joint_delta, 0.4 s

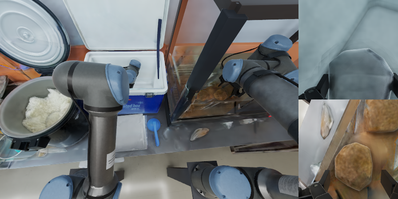R joints -95 -88 -117 -68 94 -124, 422 -459 351, -2 6 -100, 88 48 1, 77. L joints -100 -141 -86 -73 107 -135, 544 155 65, -41 37 -83, 83 54 -17, 87. Camera 71 -1 942, 47 -5 -88, -5 -100 3

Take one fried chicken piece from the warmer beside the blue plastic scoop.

R502485478531500502506
